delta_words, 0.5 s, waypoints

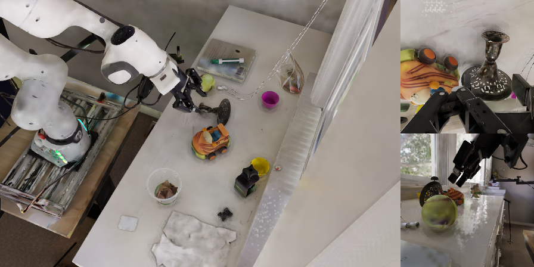R 2 919 693, 59 81 -3, 32 -20 93, 55. Camera 1009, 0 85 53, 100 0 0

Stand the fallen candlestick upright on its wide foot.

R right 5 down 14 away 19 cw 3 tipright 2 open 1
